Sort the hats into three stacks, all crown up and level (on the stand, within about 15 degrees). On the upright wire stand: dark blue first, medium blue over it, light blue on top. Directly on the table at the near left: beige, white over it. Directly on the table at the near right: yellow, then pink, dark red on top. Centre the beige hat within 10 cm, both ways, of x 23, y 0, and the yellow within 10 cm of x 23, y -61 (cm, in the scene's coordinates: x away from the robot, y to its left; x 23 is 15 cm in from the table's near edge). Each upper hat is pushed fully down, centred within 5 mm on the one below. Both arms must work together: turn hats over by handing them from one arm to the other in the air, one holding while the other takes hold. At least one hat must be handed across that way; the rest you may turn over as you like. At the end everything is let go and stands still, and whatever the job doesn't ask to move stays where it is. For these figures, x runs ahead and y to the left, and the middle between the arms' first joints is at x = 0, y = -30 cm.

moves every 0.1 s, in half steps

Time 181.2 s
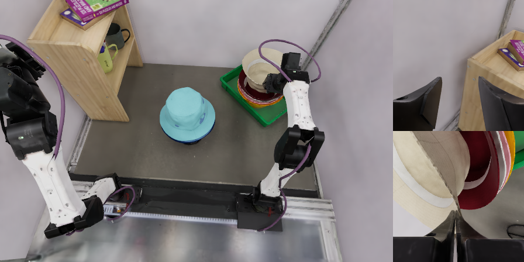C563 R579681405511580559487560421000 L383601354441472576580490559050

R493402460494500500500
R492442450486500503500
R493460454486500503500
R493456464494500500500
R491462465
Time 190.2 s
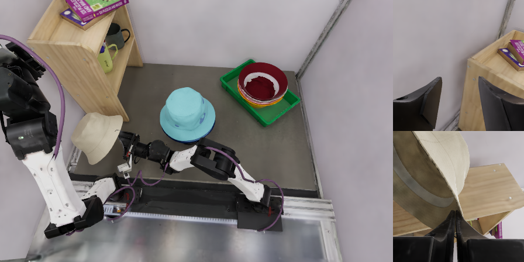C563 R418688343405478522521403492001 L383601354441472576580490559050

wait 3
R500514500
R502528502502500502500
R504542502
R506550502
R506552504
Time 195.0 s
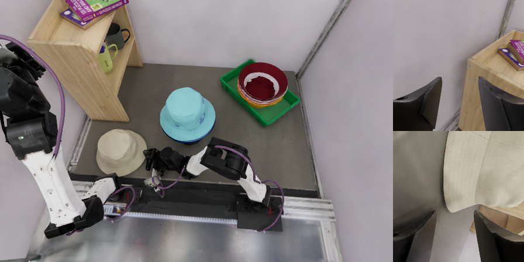C563 R442735337413545519456411509051 L383601354441472576580490559050

R506478506
R506478506
R504480506
R504486506
R504498502
R504508500
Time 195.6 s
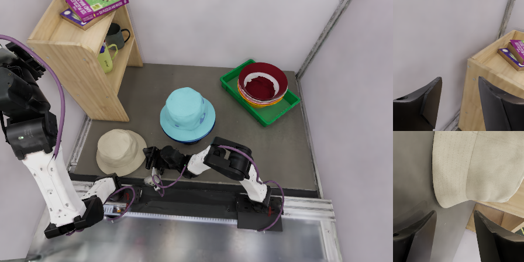C563 R443731338413544521456410508051 L383601354441472576580490559050

R502510498
R500506498
hold
hold
hold
R514478495498500504500
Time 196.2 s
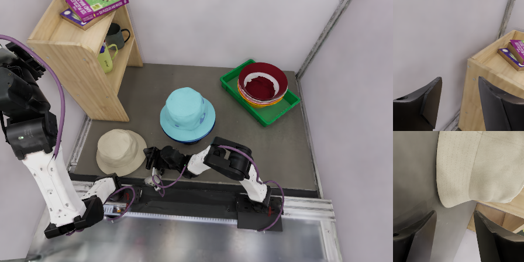C563 R443732338413545521455411508051 L383601354441472576580490559050

R529456490497502508500
R559408484495506518500
R575362481494510528500
R595338481489516537494
R605338483483522539494
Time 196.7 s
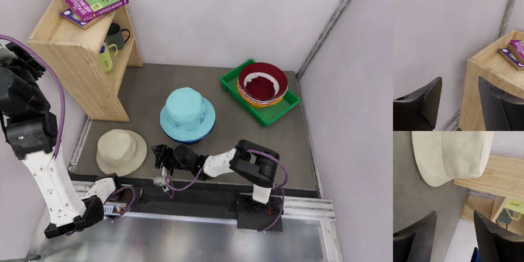C563 R456712334409535524467406509049 L383601354441472576580490559050

R625368483470532536494
R639396486460538533500
R656426491448548530500
R666446496440554526500
R672464500432560525500
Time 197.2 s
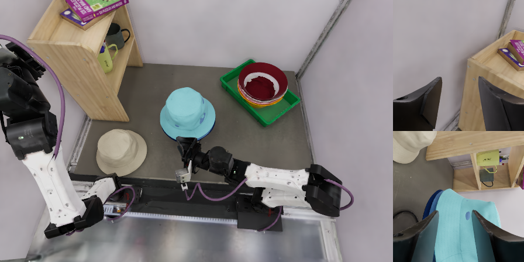C563 R484682330410514540499405530045 L383601354441472576580490559050

R679480501427562523500
R675498508421564524500
R671506514418564528500
R652500523418564538500
R634492529423562548500
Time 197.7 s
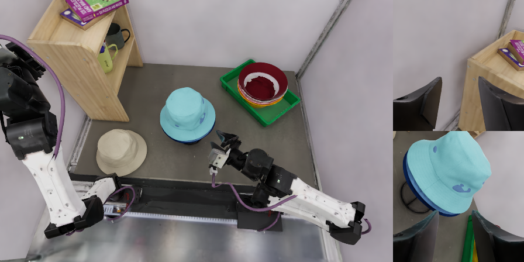C563 R517672332427512567538426555045 L383601354441472576580490559050

R611498532428558557500
R591498534434554565500
R571492535441550574500
R552482532448544580500
R543474535452542586500
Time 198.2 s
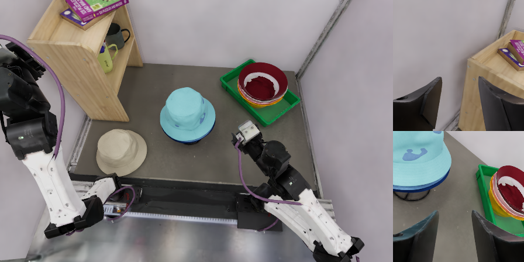C563 R538671341455516588582468548045 L383601354441472576580490559050

R539470537454542587500
R535472544454542587500
R535474544456542589500
R535474546458542589500
R537474545458544589500
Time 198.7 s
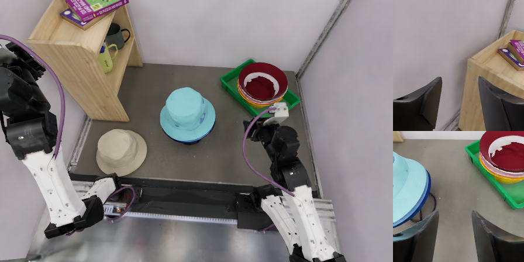C563 R551668350479523595597520516045 L383601354441472576580490559050

R537472547460544589500
R538474549460546589500
R538486555462548589500
R536494560462552587500
R535508570466554587500
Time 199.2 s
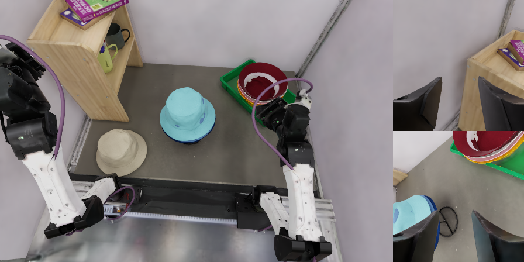C563 R563666360498540592575562475045 L383601354441472576580490559050

R536516578468560584500
R538530590470566582500
R539538599472570580500
R544542605473576576500
R548546611475580572500
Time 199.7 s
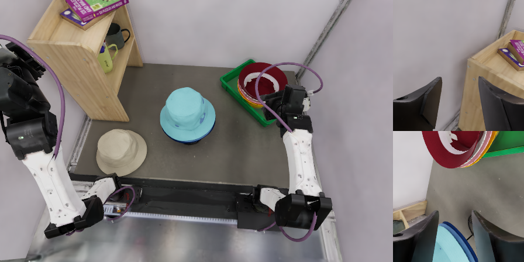C563 R570676377507561579525575439045 L383601354441472576580490559050

R545556603474572560500
R541564595475560548500
R534572580474542532500
R529576570475528520500
R522566557479518512500
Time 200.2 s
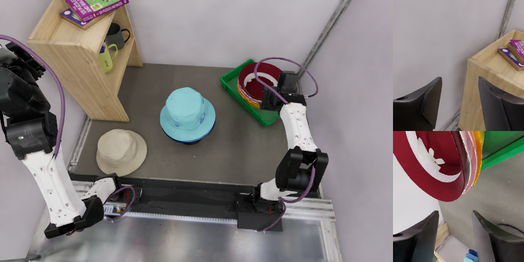C563 R575691392511577563490564424045 L383601354441472576580490559050

R517558547482512505500
R515546539486508503500
R517540537488508503500
R514528529492506501500
R512516521494506500500
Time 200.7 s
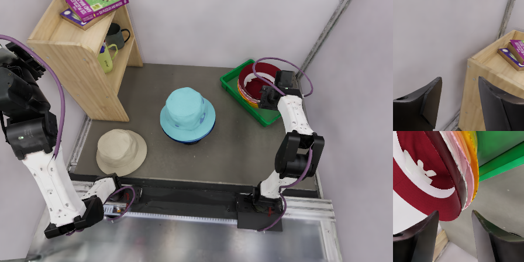C563 R576700397511582556487557419045 L383601354441472576580490559050

R509506513498506500500
R509500513
R509502513
R509502513
R509504511
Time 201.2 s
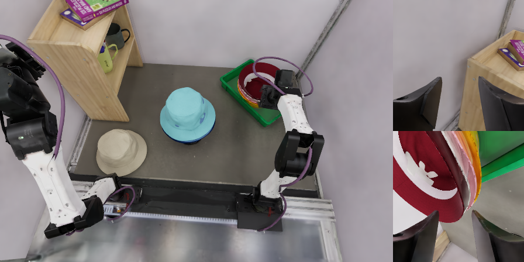C563 R577699398512582557486558420045 L383601354441472576580490559050

R506506506
R504506502
hold
hold
hold
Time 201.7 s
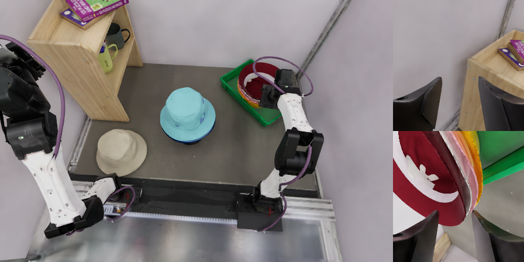C563 R578700399513582556485557419045 L383601354441472576580490559050

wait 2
R498502500
R498504500498498500500
R498504500498498500463
R498504500498498500463
R498502498500498500474
hold
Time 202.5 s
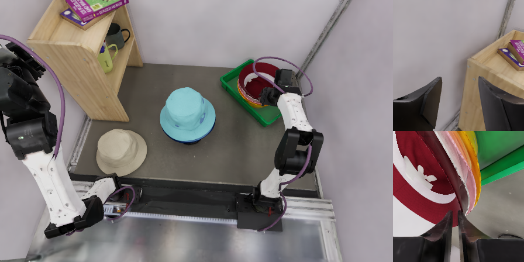C563 R578701399512583555485556419007 L383601354441472576580490559050

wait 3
R498506504
R501510508
R501516512
R501520514
R501524514
R501522514
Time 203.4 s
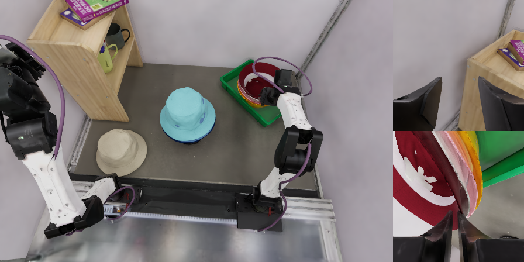C563 R578702400512583555485556419006 L383601354441472576580490559050

R501520512
R501518510
R501514508
R500512504
R500512504
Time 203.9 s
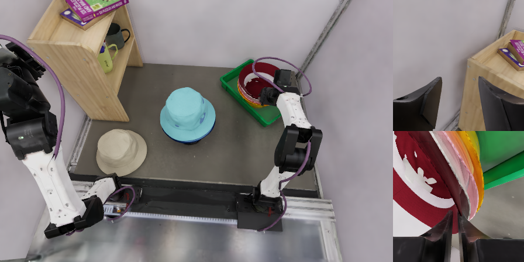C563 R578703401513583555485556419006 L383601354441472576580490559050

R498512504500498500494
R498512504500498500494
R498512504
R498510502
R498510502
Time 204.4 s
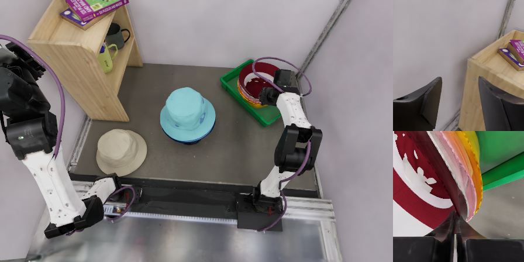C563 R578703401513582555485557419000 L383601354441472576580490559050

R498508502
R498508502
R500508502
R500506502
R500506502
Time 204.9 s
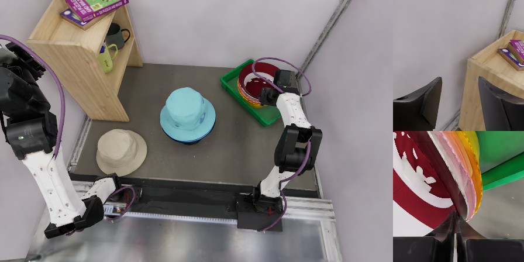C563 R578704401512582555486557419000 L383601354441472576580490559050

R500506502
R502506502
R502506502
R502506502
R500506502
R502504502
R502504502
R502504502
R502504502
R500484498
R500462496
R500428494
R499396492
R499352490
R499320488
R497362480
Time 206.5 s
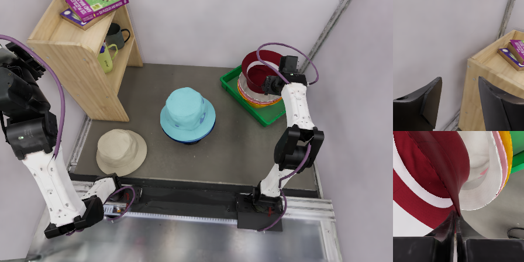C563 R578684405512580559486560422000 L383601354441472576580490559050

R493404464492502501500
R493444454484502503500
R493460458486502503500
R494458466494502500500
R494464466
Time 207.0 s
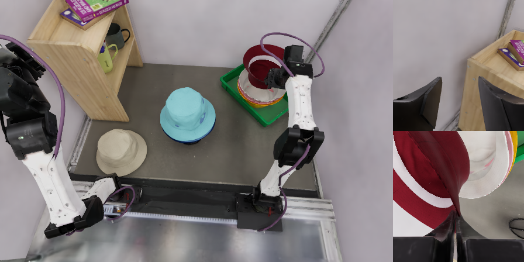C563 R578678404512582555485557419000 L383601354441472576580490559050

R494464470
R496462474
R496460476
R496460478
R497464482
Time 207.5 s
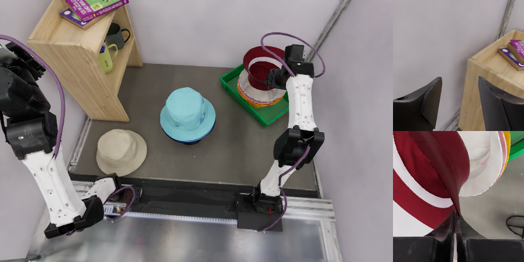C563 R578677402511584554485555418000 L383601354441472576580490559050

R499470486
R501476490
R502486496
R502496502
R500504504
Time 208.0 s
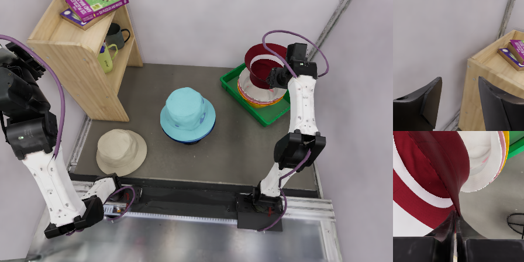C563 R578673400513582555485557419000 L383601354441472576580490559050

R500508504
R500508504
R500508504
R500506504
R500506504
R500506504
R500506504
R500506504
R471502512502486500500
R439498520506472500500
R384486536514448499500
R335476550522426498500
R308478562528414498500
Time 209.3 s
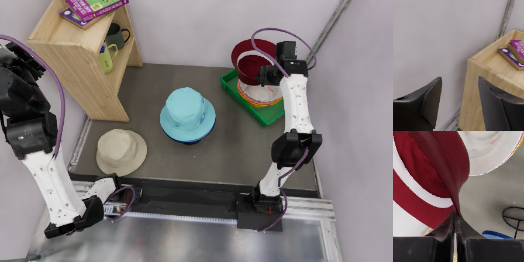C563 R563671404502579561501561421000 L383601354441472576580490559050

R300480568534412498500
R318502563530420498500
R336520558528428496500
R353546547520434497500
R362564536516438497500
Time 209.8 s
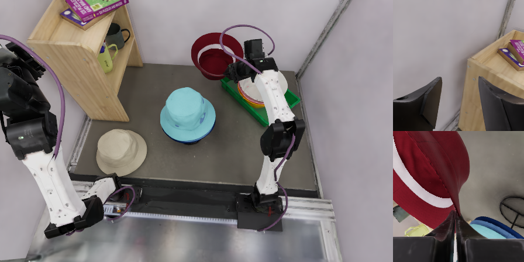C563 R531677413475573564534568435000 L383601354441472576580490559050

R368580527510442497500
R371590521506444498500
R381600518500452498500
R391604518496460498500
R421596520494470498500
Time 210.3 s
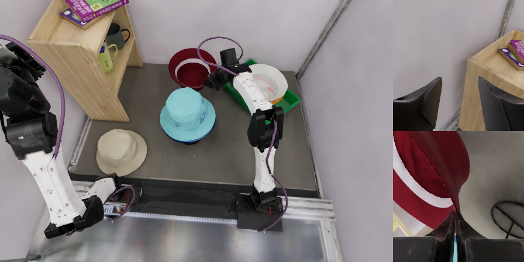C563 R510699417462576552551564443000 L383601354441472576580490559050

R445586520492480501500
R469566518494486502500
R479550516496488502500
R483536511498490502500
R485530511498490504500
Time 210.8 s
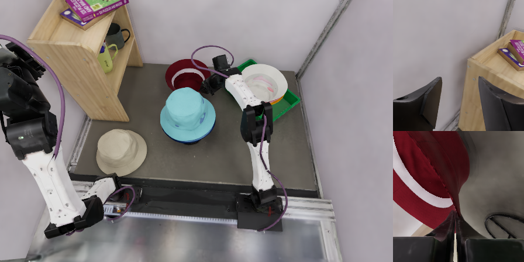C563 R506713419463581546555559441000 L383601354441472576580490559050

R484516507500490504500
R486510505500490504500
R486500503502490504514
R486500501502490504508
R490494495500490504508
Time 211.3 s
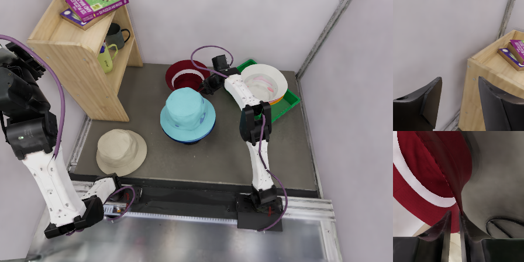C563 R505713421462580546555560442009 L383601354441472576580490559050

R493492490500490504500
R501478484498492502506
R508468477498494502506
R516448469498494502517
R521426460498494502513
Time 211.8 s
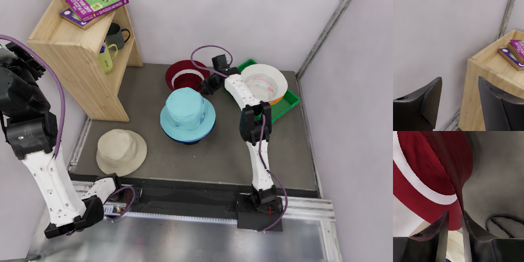C563 R505713419460580545556560442021 L383601354441472576580490559050

R519426461500494502509
R518434469
R512452477
R508474477
R506484477496496500500
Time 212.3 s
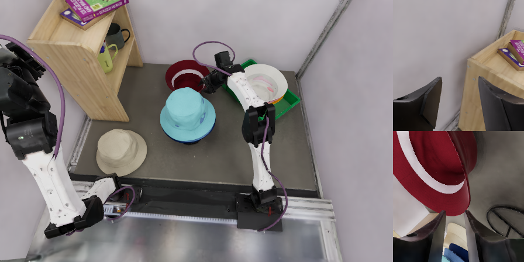C563 R506706418460579546556561444025 L383601354441472576580490559050

R507484479496496500500
R507482481
R505482488
R503488492
R500496496
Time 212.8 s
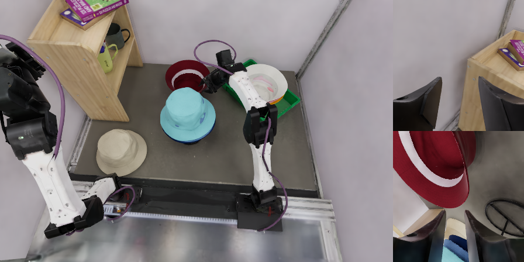C563 R507702415459579545556561444025 L383601354441472576580490559050

R500506498
R500512500
R500512500
R500512500
R500512500
R498510500
R498506502
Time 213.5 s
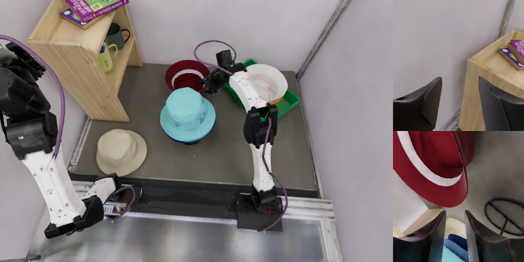C563 R507703415459580544556560444025 L383601354441472576580490559050

R498504504
R498504504
R516490493504506500500
R533474484508512499500
R570442463516524501510
R597392461528536502510
R624360461538550505513
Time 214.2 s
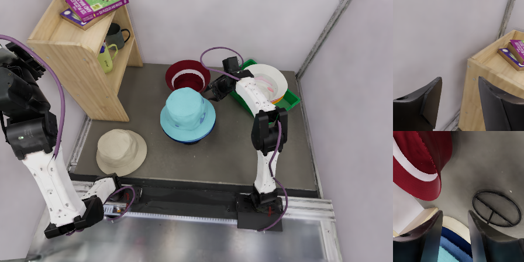C563 R517701405463581546553559439035 L383601354441472576580490559050

R636350466542560505507
R650388465534568506507
R658430467523574506500
R670472470511582509500
R676496471505586510500
